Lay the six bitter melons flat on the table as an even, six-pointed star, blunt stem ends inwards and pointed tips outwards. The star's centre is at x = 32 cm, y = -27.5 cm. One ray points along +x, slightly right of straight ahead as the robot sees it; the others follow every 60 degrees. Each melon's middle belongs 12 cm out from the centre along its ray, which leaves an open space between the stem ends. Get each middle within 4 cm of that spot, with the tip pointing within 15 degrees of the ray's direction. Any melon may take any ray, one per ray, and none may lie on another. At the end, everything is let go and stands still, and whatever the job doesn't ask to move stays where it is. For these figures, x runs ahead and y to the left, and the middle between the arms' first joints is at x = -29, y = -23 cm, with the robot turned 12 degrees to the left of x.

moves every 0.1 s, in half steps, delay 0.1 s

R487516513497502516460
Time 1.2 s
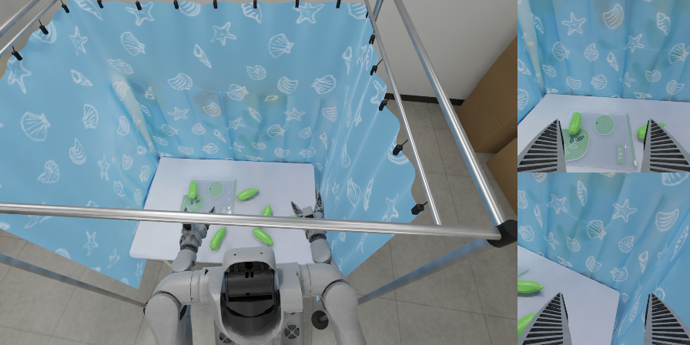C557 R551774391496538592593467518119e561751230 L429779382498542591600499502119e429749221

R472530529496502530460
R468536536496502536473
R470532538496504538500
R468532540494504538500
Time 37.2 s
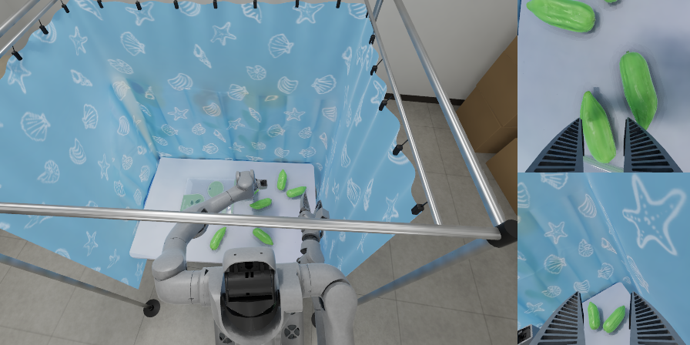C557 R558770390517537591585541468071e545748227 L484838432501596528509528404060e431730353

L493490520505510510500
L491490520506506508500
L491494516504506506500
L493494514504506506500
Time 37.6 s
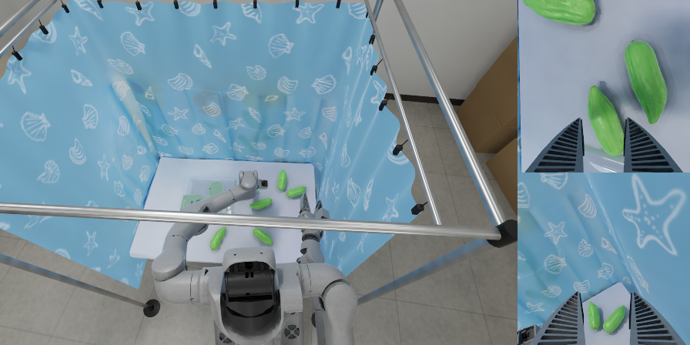C557 R558770390517537591585541468071e545748227 L482837435495595531502531405060e434727355

L493494516504506508500
L493494514504506508500
L497494510504504504500
L500494506
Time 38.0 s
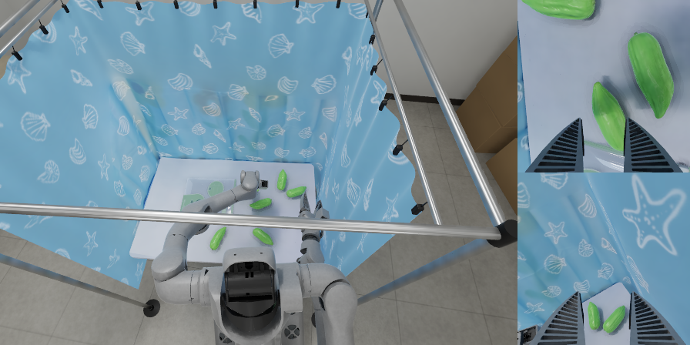C557 R558770390517537591585541468071e545748227 L481837437492594533498533406060e436726355

L500496506
L498498504
L498498504
L498496504
L498498504
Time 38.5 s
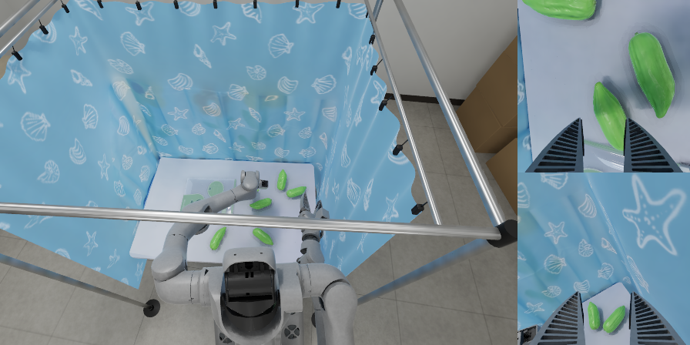C557 R558770390517537591585541468071e545748227 L481836437492594534497534406060e436726355

hold
hold
hold
hold
L502498496498488494511
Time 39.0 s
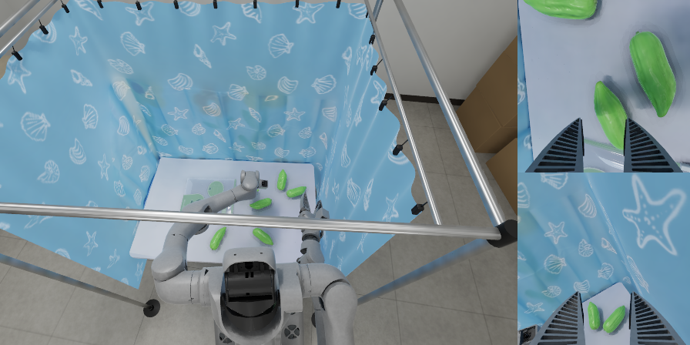C557 R558770390517537591585541468071e545748227 L481836438492594534497534406060e436726355

L502496492499474488511
L503502486499480490506
L503510480497478488500
L503508482497470482500
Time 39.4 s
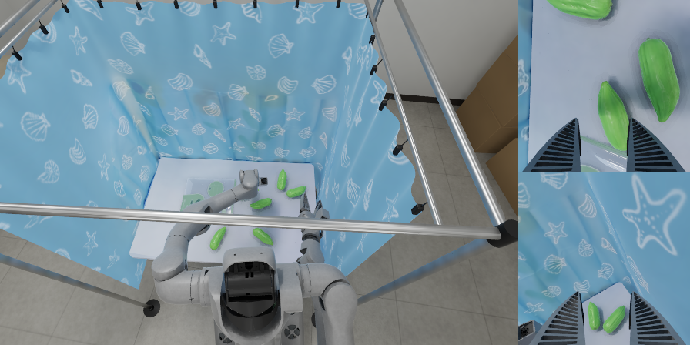C557 R558770390517537591585541468071e545748227 L481835438493594534511535407070e435728355

L503512478497466480500
L505514474497468480500
L505514478497480488500
L505512482496494496500
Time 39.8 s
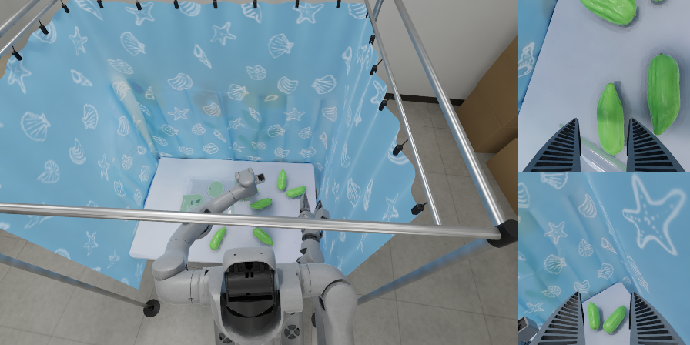C557 R558770390517537591585541468071e545748227 L481835437498594534535532412070e433732352

L505508488
L503506490
L503506490
L503504490
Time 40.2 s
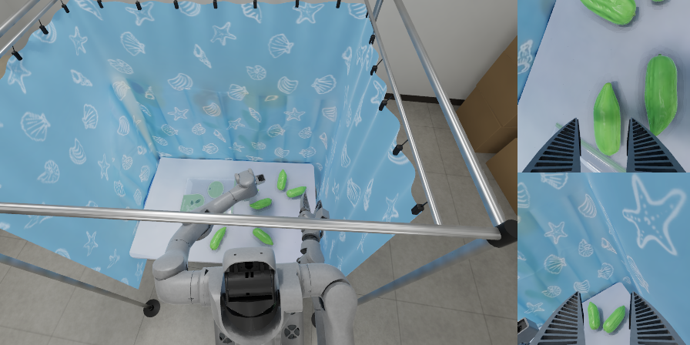C557 R558770390517537591585541468071e545748227 L481836436499594533536531412070e433733352

L500502494
L500502496
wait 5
L500520506
L499536510
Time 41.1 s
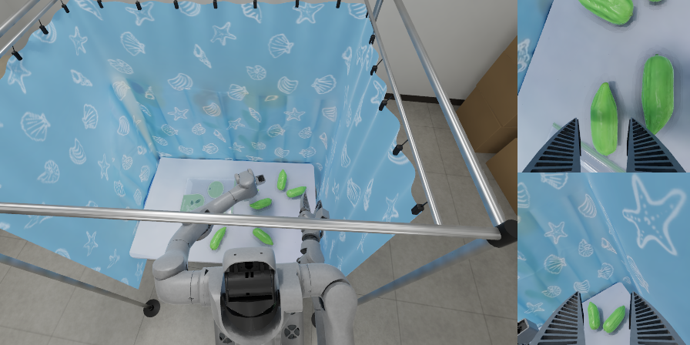C557 R558770390517537591585541468071e545748227 L481837435499595532537530412070e434733352

L503538510500504500500
L506520506
L506514506
L506516508
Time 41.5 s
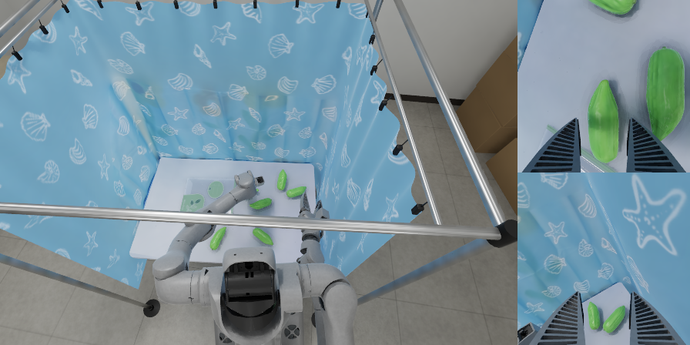C557 R558770390517537591585541468071e545748227 L480842436499595532536530412070e436734351

L506518508
L506514506
L506512506
L506510506
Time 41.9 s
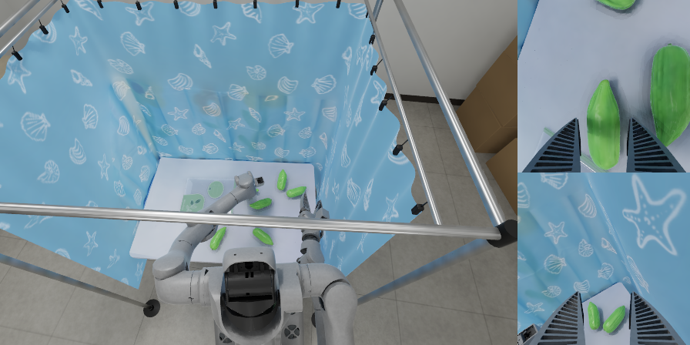C557 R558770390517537591585541468071e545748227 L480846437499595532536530412070e438735351

L506510506
L506506506
L506504504502502500495
L508504504502502500495
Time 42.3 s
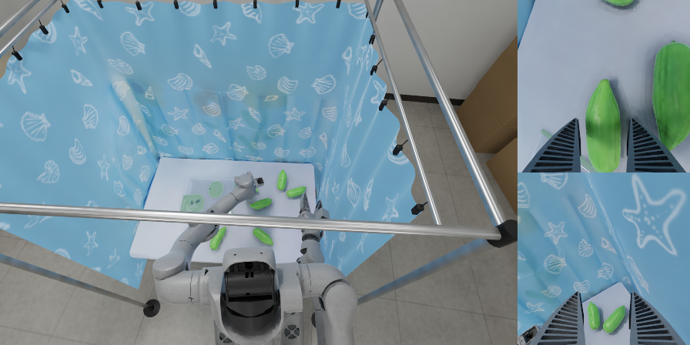C557 R558770390517537591585541468071e545748227 L479848438499595532536530412069e439735351

L508502504500502498491
L506500504500502498491
L504498504502502500491e502506496
L504496504502502500491
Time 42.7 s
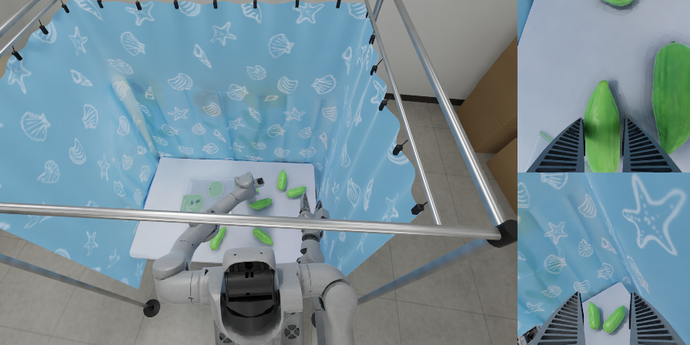C557 R558770390517537591585541468071e545748227 L480848438499595532536530412055e440735351

L508500502500502500491
L506498504502502500491
L504498504502502500491
L500498502500502500495
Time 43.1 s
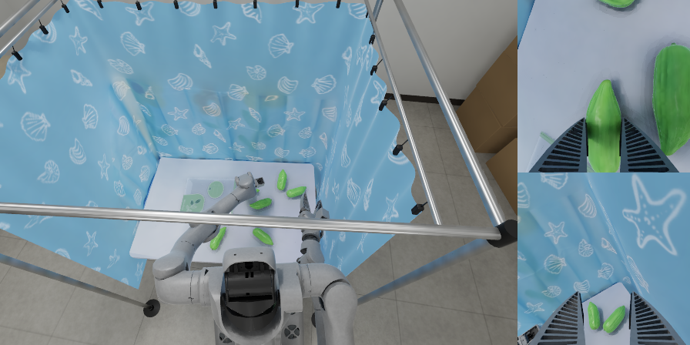C557 R558770390517537591585541468071e545748227 L481848438500595532536530412048e440735351

L498500502500500500495
L498498504502500500495
L498498504502500502505
hold
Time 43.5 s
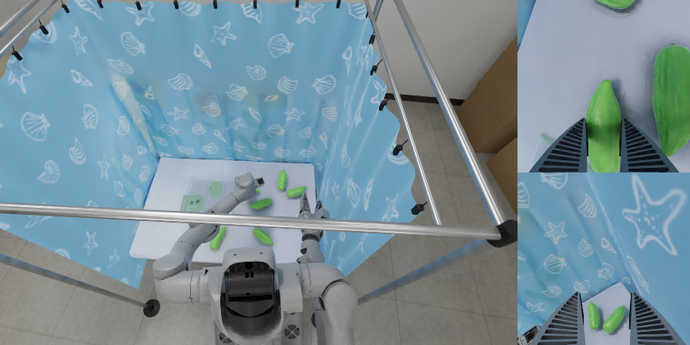C557 R558770390517537591585541468071e545748227 L481848438500595532535530411048e440735350

hold
hold
hold
L502452500
L504406500
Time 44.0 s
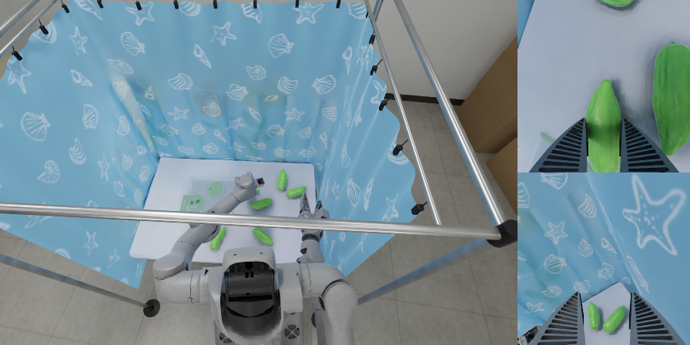C557 R558770390517537591585541468071e545748227 L481847438499595532535530411048e439735351

L526408495500512500500
L551430487502524502500
L563464481502528502500
L565490480502528500500
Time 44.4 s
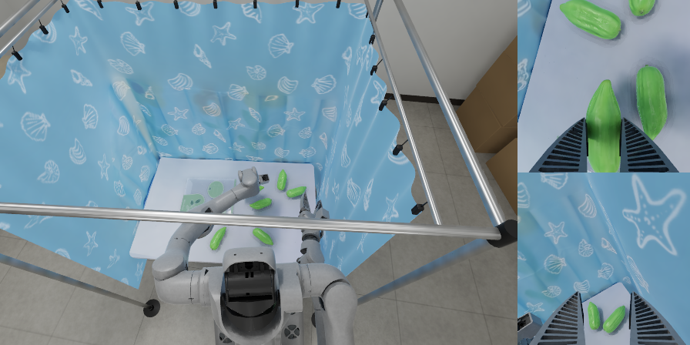C557 R558770390517537591585541468071e545748227 L488832435502595532525531408048e435731353

L555500483500524500500
L557504481500524500500
L567504478500526500500
L559504479500524500500
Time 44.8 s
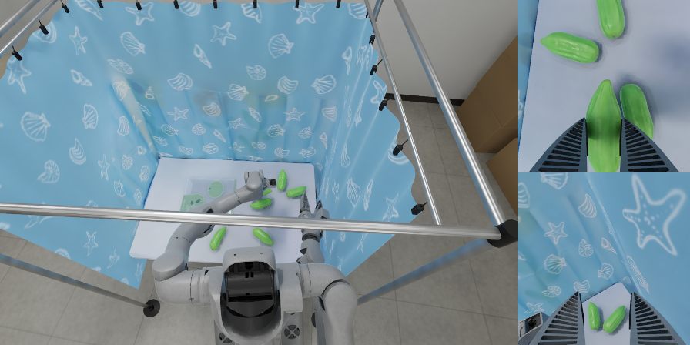C557 R558770390517537591585541468071e545748227 L500832431507595532508531405048e437730353

L559502479502524500500
L565504478502528500500
L561502479500524500500
L559504479500524500500
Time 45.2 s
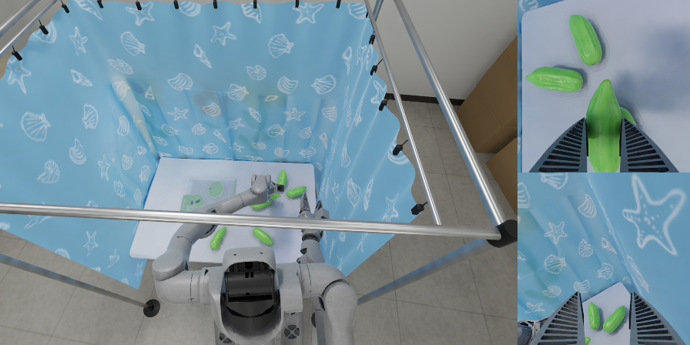C557 R558770390517537591585541468071e545748227 L512833427512594531492532406048e440730353

L567506476500528500500
L559504477500524498500
L559502477502524498500
L566506474502528498500
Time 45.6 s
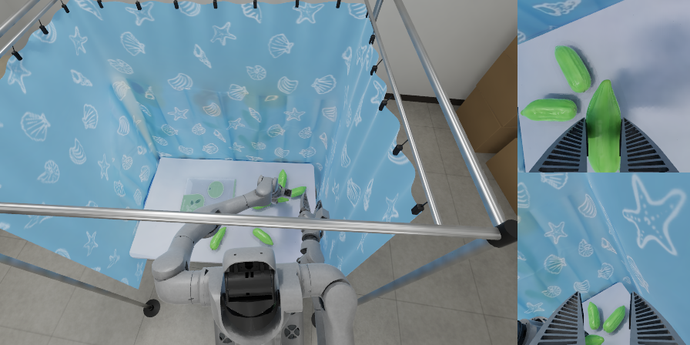C557 R558770390517537591585541468071e545748227 L523834423517594530476533409048e445729353

L559504479500524498500
L559504479500524498500
L570506474502528496500
L561504475502524496500
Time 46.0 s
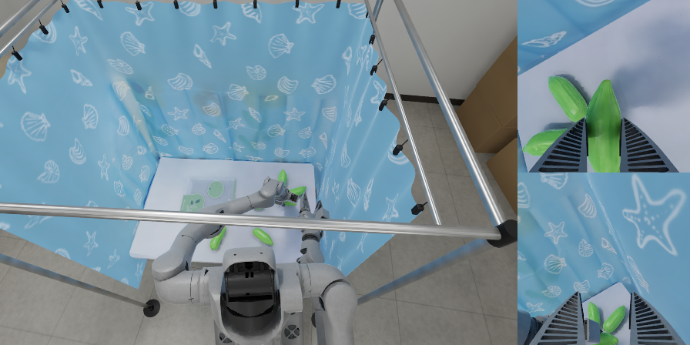C557 R558770390517537591585541468071e545748227 L535835419523593528460535415048e449728353

L557512475500522496500
L557518475500522496500
L555518475500522496500
L533512482500514498500
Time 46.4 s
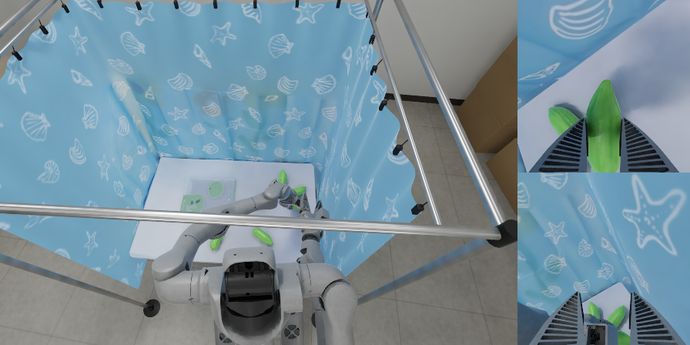C557 R558770390517537591585541468071e545748227 L546838416529592525448537423048e454728352

L517518489
L508528492
L509530488
L509526488498504498500
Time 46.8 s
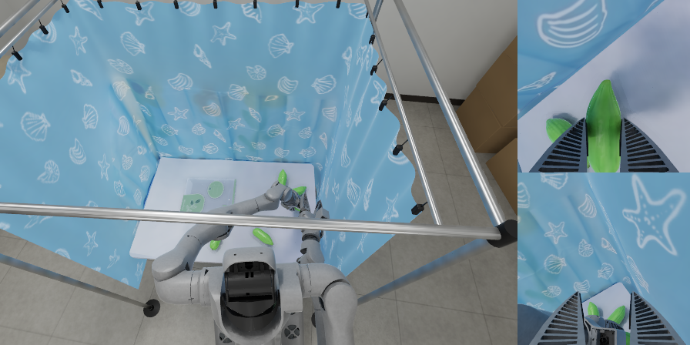C557 R558770390517537591585541468071e545748227 L549841415530592525446538425048e458728351

L509522488
L507518488
L507516488
L507512490
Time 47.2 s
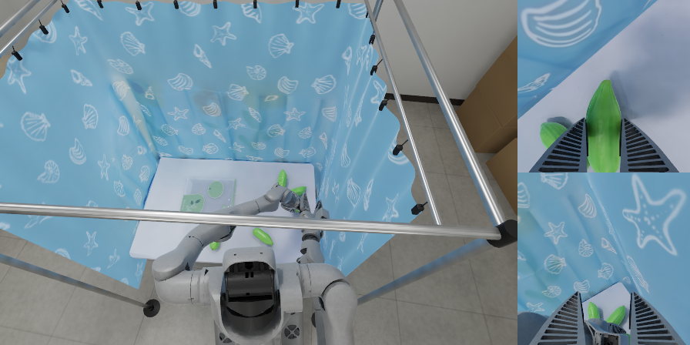C557 R558770390517537591585541468071e545748227 L549845415531592525445538426048e460729350

L507512490
L507514490
L507510488
L507508488498502498524
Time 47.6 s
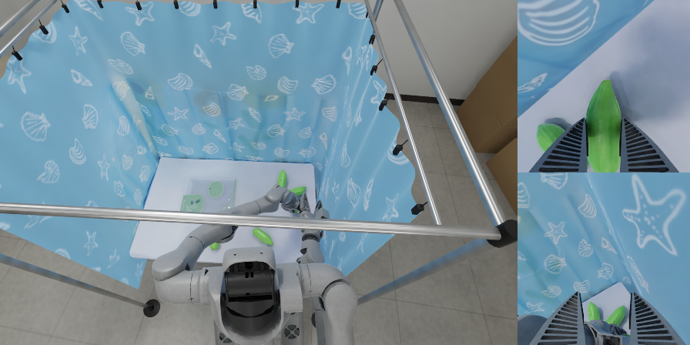C557 R558770390517537591585541468071e545748227 L549847415531592525445538426048e462729349

L505506490498502498524
L503506490498500500514
L504506492e508496498
L502504492
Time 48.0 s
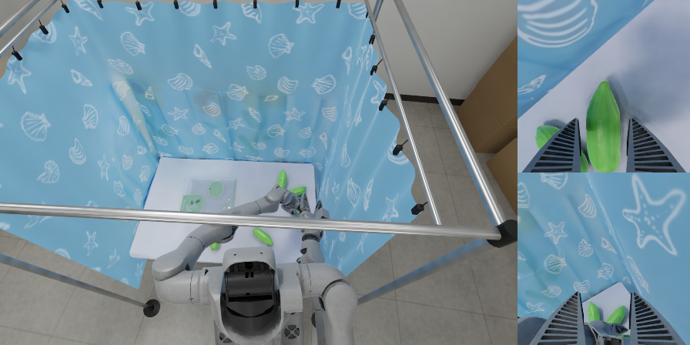C557 R558770390517537591585541468071e545748227 L550847414531592525444538426070e462729349

hold
hold
hold
hold
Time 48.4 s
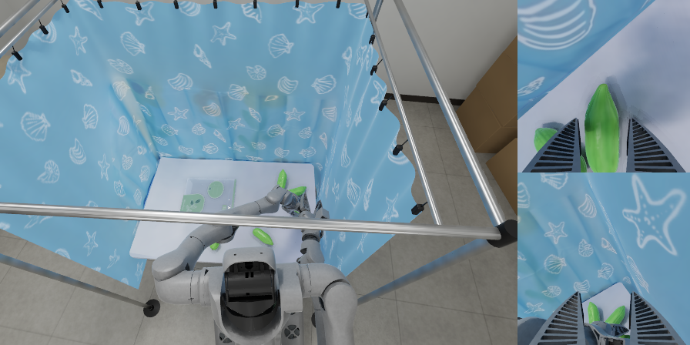C557 R558770390517537591585541468071e545748227 L550847414531592524444538426070e462729349

hold
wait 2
L487462487
L473424472
L454432467504500500500
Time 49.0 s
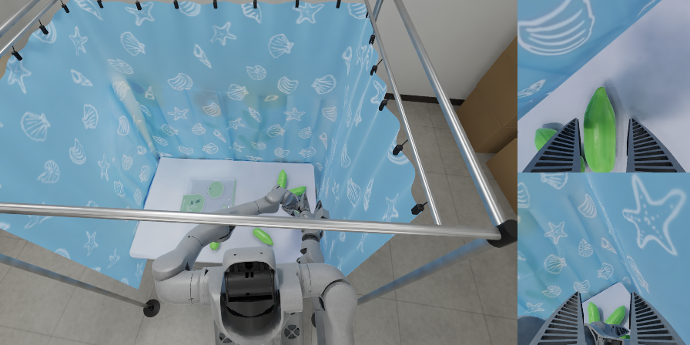C557 R558770390517537591585541468071e545748227 L549843410531592523444537426070e457730350

L444458467508500500500
L454482469
L454496463504500502500
L448502457506500502500
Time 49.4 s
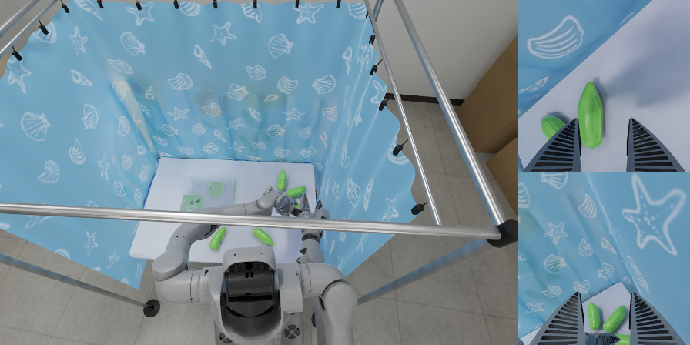C557 R558770390517537591585541468071e545748227 L541834403531591526444540427070e440732352

L458504464
L458504462504500504500
L450504455504500506500
L460502464
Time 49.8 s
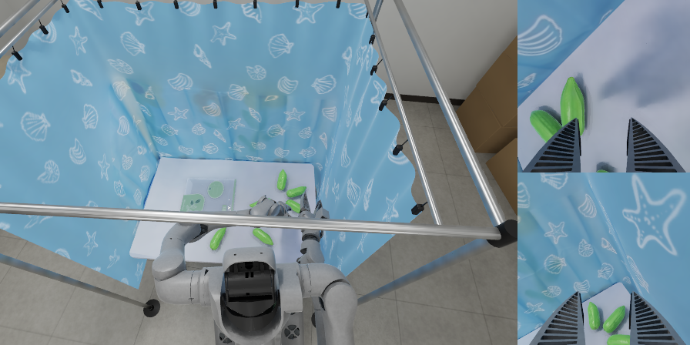C557 R558770390517537591585541468071e545748227 L531835395529591529443540428070e431734351

L460502466504500504500
L452502455504500506500
L462502462
L460500466502498506500e484486505
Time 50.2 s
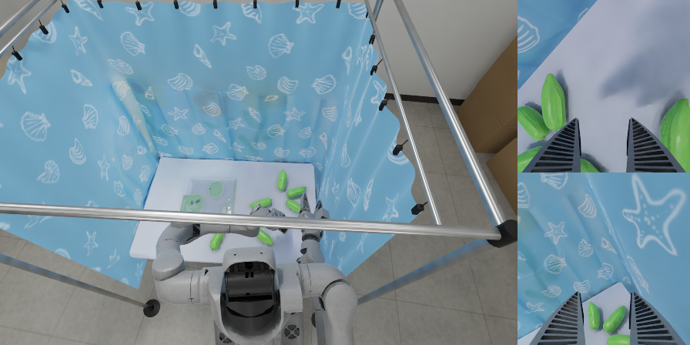C557 R558770390517537591585541468071e545748227 L523835387525592530442539428070e424735350

L450502457501500510500e487482509
L465492474502500506500
L465494474502500506500
L460498466502500508500
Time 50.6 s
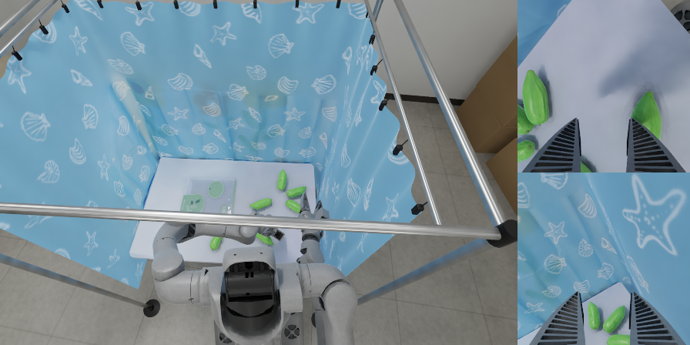C557 R558770390517537591585541468071e545748227 L514836379520593530440535428070e422733350

L464496470502500508500
L483494487e503482510
L487494489502500502500e505480510
L487494487500500504500
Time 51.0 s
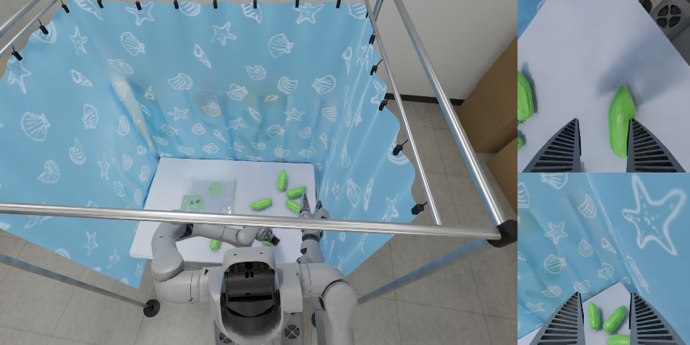C557 R558770390517537591585541468071e545748227 L507837373515594530439532428070e421731351

L487496485
L489498485500500502500
L489498489500500504500
L494496494
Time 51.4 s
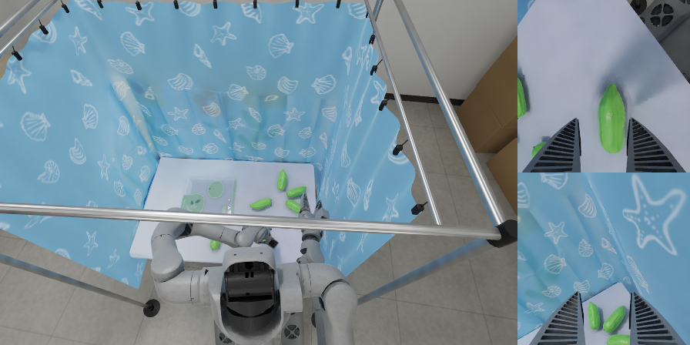C557 R558770390517537591585541468071e545748227 L504837370512595529438530427070e422729352

L498496496
L496496494e506486508
L494496496500500502500e510484509
L498494500
